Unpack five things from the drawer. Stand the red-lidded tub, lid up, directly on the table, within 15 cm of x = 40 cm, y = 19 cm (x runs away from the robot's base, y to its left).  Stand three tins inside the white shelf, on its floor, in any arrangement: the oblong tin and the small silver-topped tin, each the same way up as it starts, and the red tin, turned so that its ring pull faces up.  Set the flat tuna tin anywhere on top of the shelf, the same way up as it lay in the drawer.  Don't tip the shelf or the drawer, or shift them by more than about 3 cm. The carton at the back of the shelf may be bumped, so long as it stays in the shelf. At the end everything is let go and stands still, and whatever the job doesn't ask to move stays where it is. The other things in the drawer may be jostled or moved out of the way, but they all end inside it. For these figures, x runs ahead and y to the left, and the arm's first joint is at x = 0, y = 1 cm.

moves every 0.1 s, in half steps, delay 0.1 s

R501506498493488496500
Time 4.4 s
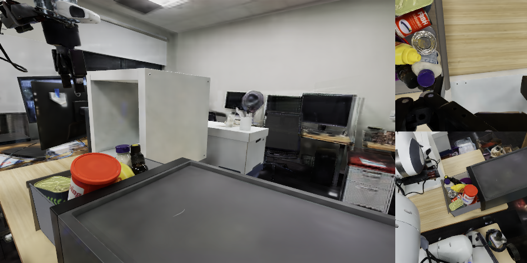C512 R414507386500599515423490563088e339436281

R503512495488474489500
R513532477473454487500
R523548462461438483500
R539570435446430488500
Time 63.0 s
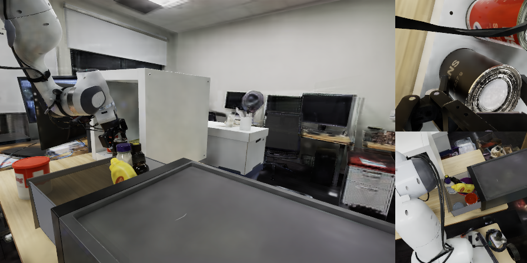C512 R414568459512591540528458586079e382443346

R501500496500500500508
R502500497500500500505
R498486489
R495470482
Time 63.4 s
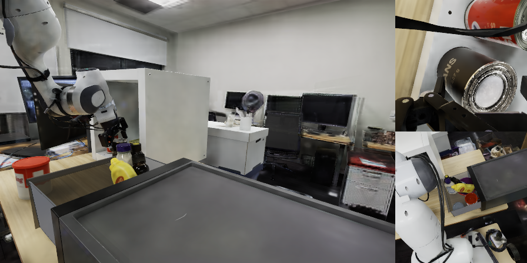C512 R414567459513590541528457586088e381442344

R497452462496498499500
R498440441491498499500
R505442395480494494500
R511446358472492491500
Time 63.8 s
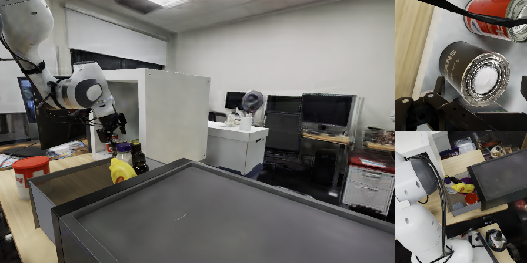C512 R414560456513591540527458587088e378439340

R517448331467490488500
R520446316466488487500
R525440312467484488464
R528434314471480490464
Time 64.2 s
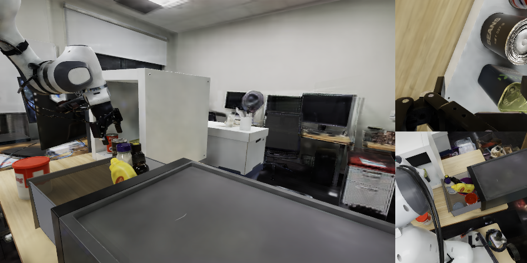C512 R419552430517596524518473594086e363432325

R535428321476476493466
R540424325479474496476
R541426330484472499485
R536430334484470502494
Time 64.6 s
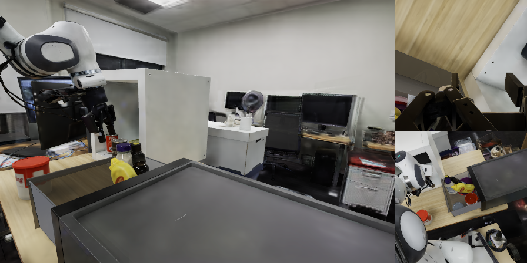C512 R426542403519597513506486599052e347430312

R525458334486470510500
R513484333487470516500
R497530342489472527500
R486564351492476533500e506502463
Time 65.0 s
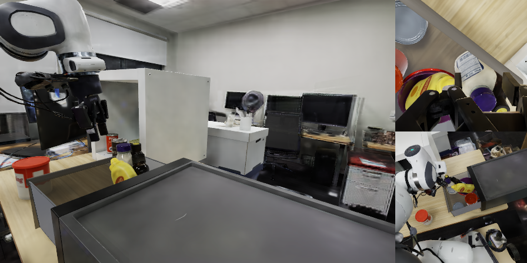C512 R431538380514599507495494600051e338431302

R480584371494480534500e528496483
R476592388496482535500
R480592422496486528500
R488592446497488522500
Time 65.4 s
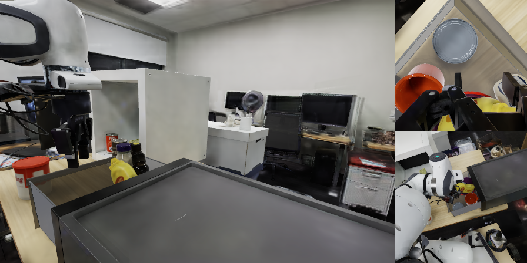C512 R427551357496600503486496599051e339431299

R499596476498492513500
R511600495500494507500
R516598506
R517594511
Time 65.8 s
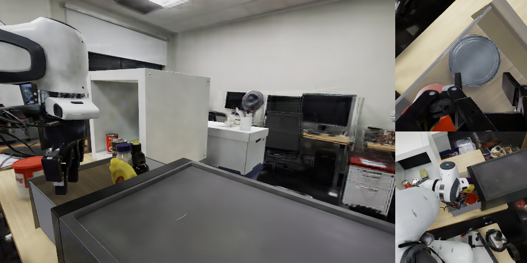C512 R425564353491600501483498599051e347430302

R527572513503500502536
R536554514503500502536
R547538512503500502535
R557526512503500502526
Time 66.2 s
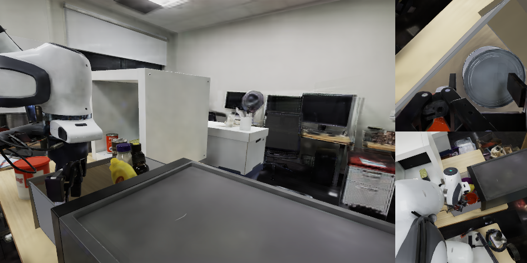C512 R426573352491600500483498599071e355429308

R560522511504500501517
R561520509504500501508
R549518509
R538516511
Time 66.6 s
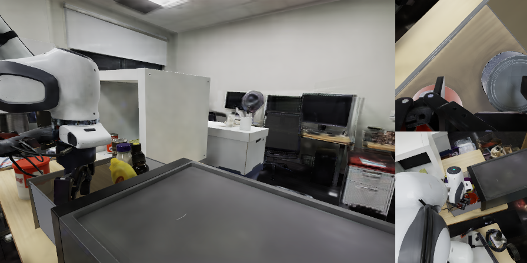C512 R430574352491600501483497599088e360429310

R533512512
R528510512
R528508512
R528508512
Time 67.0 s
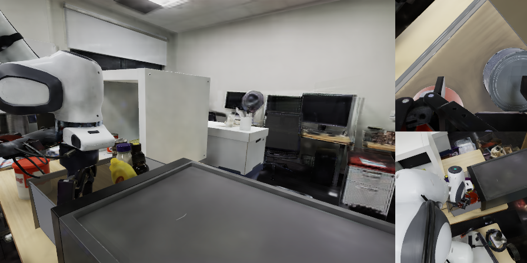C512 R432575352490600501483497599087e362429311

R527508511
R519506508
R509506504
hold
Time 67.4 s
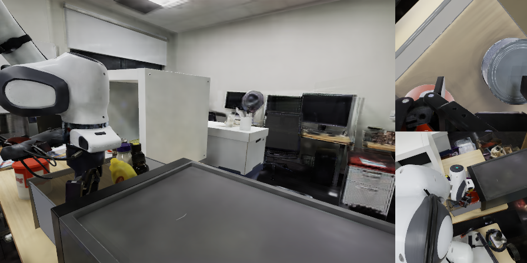C512 R435576353491600502483496599087e365430313

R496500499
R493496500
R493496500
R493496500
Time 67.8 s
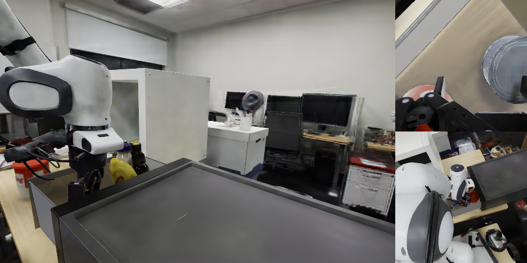C512 R436576353490600502483496598087e366430313

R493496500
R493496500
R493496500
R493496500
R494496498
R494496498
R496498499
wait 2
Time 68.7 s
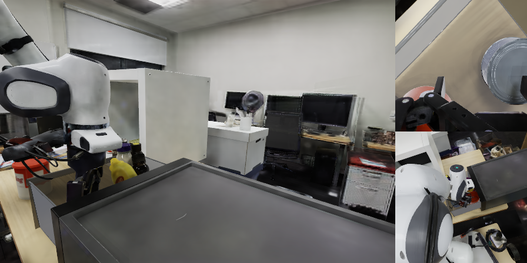C512 R435576353491600502483496598087e365430313

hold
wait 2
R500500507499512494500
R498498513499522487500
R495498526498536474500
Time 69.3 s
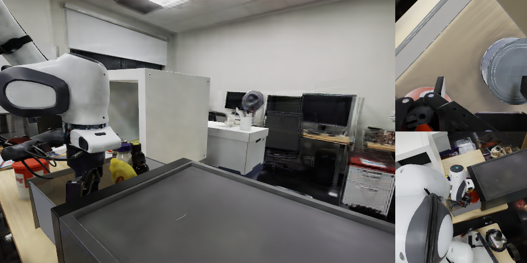C512 R435576353491600503486496599087e364430313

R492496533499546466500
R494496534498550460500
R498496528499550461500
R509496518499546466500
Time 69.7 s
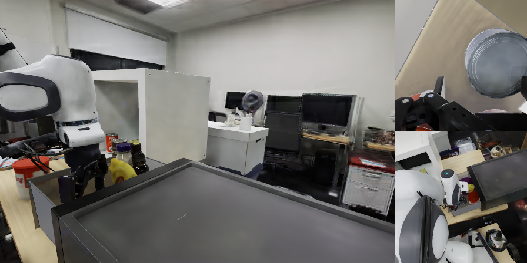C512 R434575360510599502511496599087e361429314

R520498513499542468500
R523500508499534473500
R523502508500528478500
R517504504499518487500
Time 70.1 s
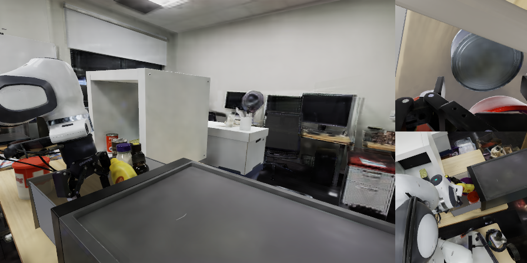C512 R436575362524597499530494595087e358429316

R511504502500508493500
R509504504
R508502506
R507504504
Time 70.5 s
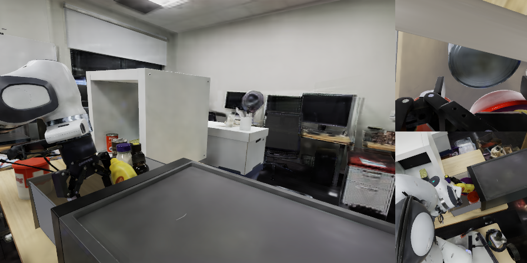C512 R437575362527596498534493594087e357430318

R507504504
R507504504
R504504505
R502504504
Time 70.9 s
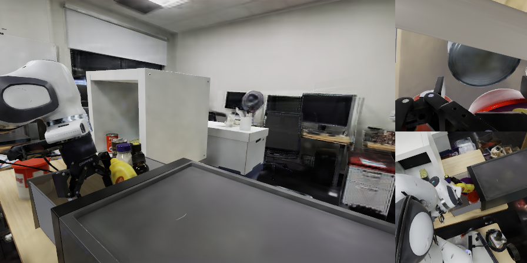C512 R437575362528596498533493594087e357430319

R501504506
R501502506
R502502504
hold
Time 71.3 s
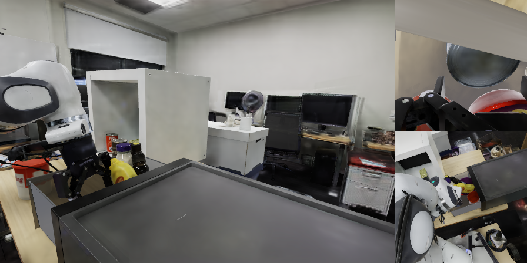C512 R437575363528596498533493594087e358430319

hold
hold
hold
hold
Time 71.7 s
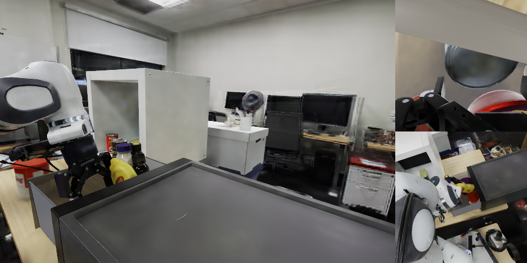C512 R437576363527596498533493594087e359430319

hold
R498514499501502503500
R497530501
R491536503503504509500
R486538507506506516500
R481532514510506521500
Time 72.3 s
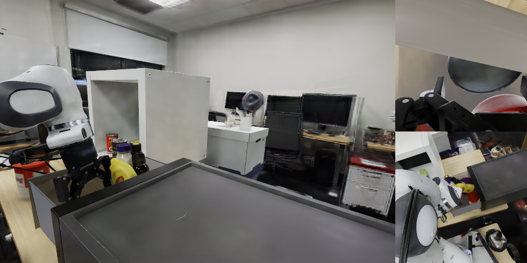C512 R436579362525597498535493593087e363430320

R477526516511504524500
R476520518511502524500
R474518514511500524500
R479512510505498518500
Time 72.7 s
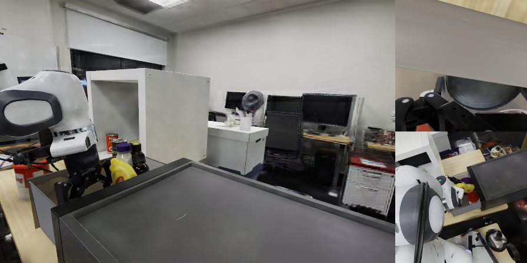C512 R434582364514599503539491592087e367431320

R483508503501498513500
R489504502499498509500
R490502501498498506500
R490500501498498506500
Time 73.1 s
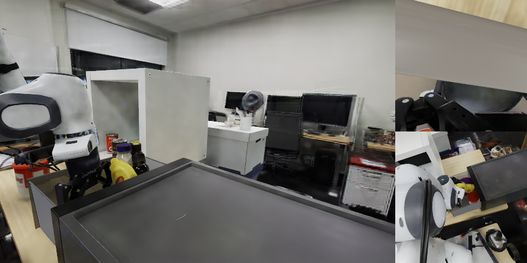C512 R433583365511599505540491591087e368431321

R490500501498498506500
R492498502
R494498501
hold
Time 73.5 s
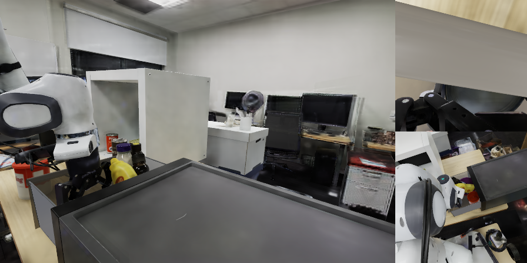C512 R432584365509600504539493592087e368431321

hold
hold
hold
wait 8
R499498497500500500460
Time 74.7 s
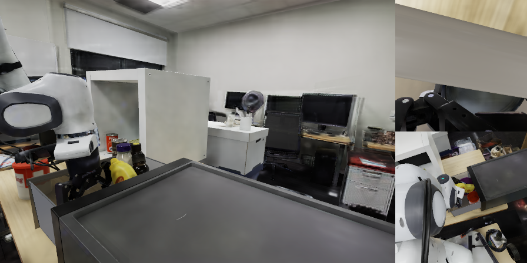C512 R432584365508600504539493592087e368431321

R499500497500500500460
R499500497500500500460
R499500497500500500460
R499500497500500500460
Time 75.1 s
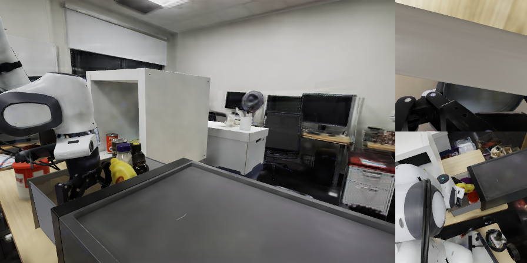C512 R432583365508600504539493592085e368431321

R499500497500500500460
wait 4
R497488491
R493476481
R489458476
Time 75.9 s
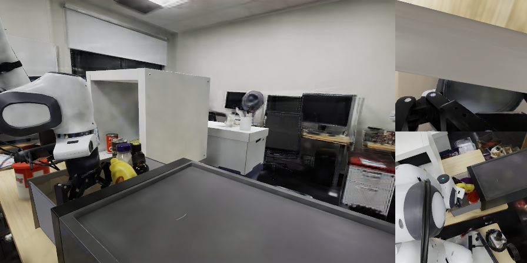C512 R432583364507600504539494592085e366430319

R487440472
R486414474
R486394474
R488378475502498494490
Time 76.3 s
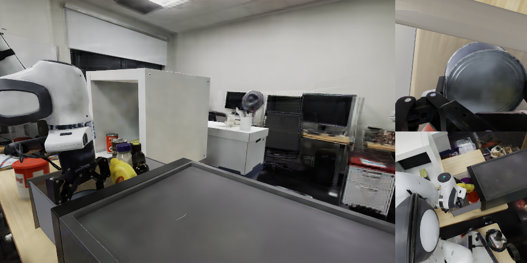C512 R430575359506600503540495592085e354430314

R488368475502498494490
R489376476502498494490
R490386479502500494490
R494412484
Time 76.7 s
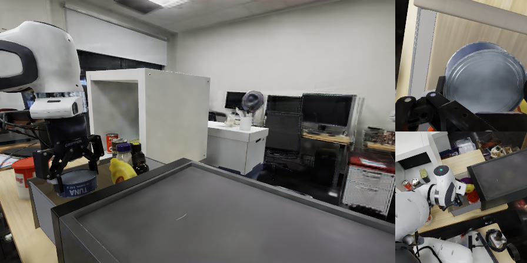C512 R429557355507600503539494592085e336432305

R498434489
R502462494
R505480496
R507492500
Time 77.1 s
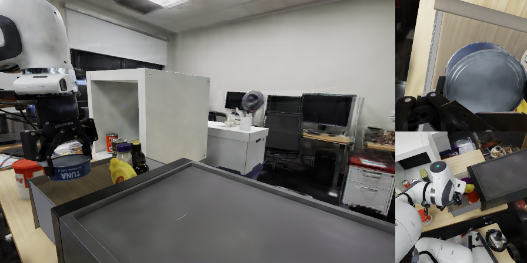C512 R427550354508600504539493592085e326435300

R507496500
R509498501
R509498501
R509498501
R509498501
R508498503
R507498504
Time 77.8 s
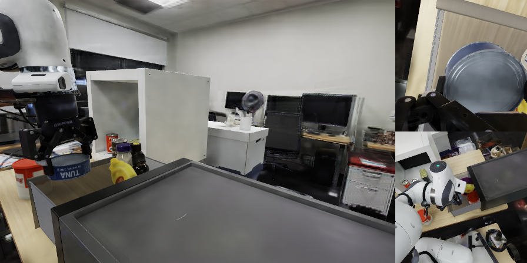C512 R428549353509600504539493592085e325436300

R507498504
R507498504
R505500503
R503502502
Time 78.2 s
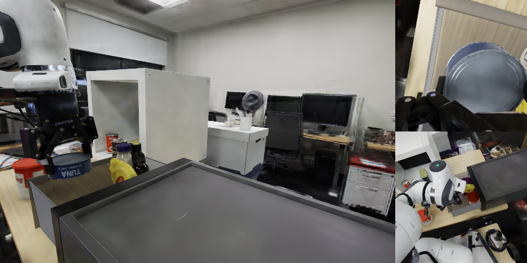C512 R428549354509600504538493592085e326436300

hold
hold
hold
hold
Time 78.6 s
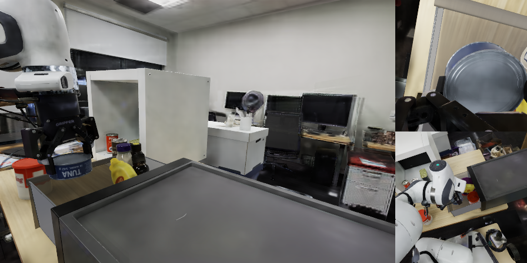C512 R428549354508600504539493592085e326435300

hold
hold
R503478507502500501490
R503458509501498503490
R507414526500502507490
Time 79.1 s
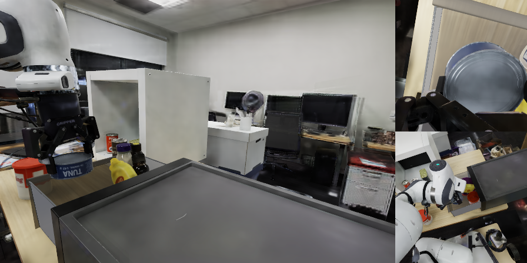C512 R429548355509599504539492592085e327435300

R505380539498504511490
R507354562499512509490
R508342582499518504490
R506344595499522502490
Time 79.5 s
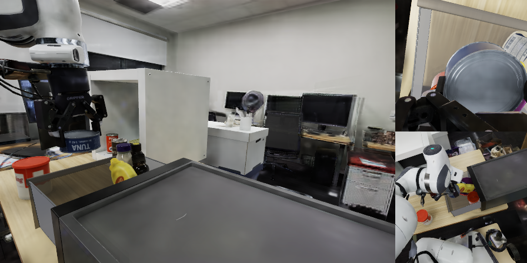C512 R432529362507600505544492590085e327435301

R504350606497524501490
R505358611496526502490
R508362614496528502490
R514362613496528502490
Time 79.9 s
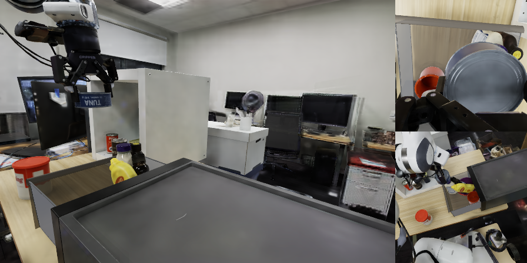C512 R433507378511599505555489583085e330434304

R519362612493528503490
R522362611493528503490
R523362617495528504490
R532380632496530507490
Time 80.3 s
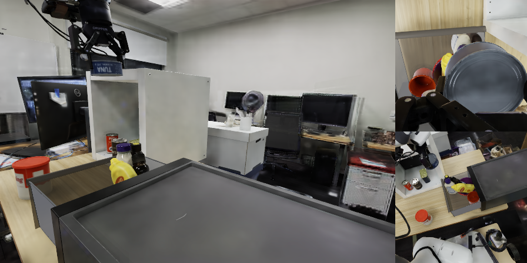C512 R436486395515599503566488574085e340431311

R539400646494530508490
R550440659494528513490
R558470669495526518490
R560494658497522519490
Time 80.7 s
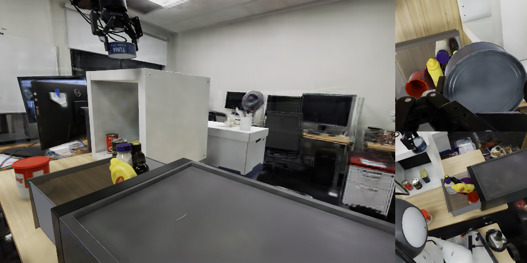C512 R442475415516599498577488563085e360432323

R557506649498520521490
R544514621501514520490
R530518599501510517490
R513516567502504516490
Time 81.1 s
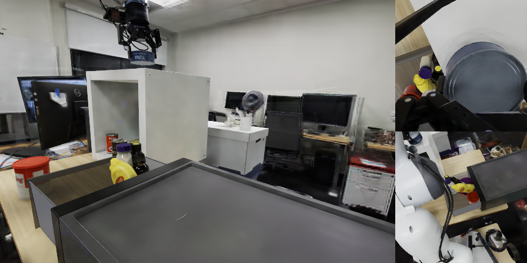C512 R452479434511599496583493555085e383439336

R501510542502500511490
R488504521502498508490
R481502507500498507490
R477502502498496506490
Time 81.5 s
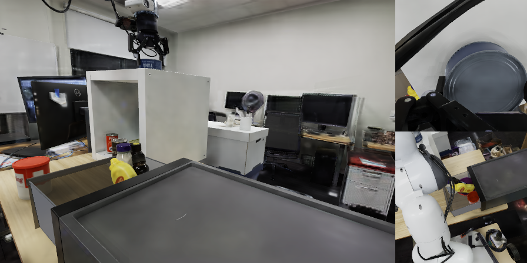C512 R455482439509600497584494553085e390445342

R477502502498496506490
R476502503498496506490
R476502503498496506490
R476502503498496506490
R477502502498496506490
R477502502498496506490
R480502501498496506490
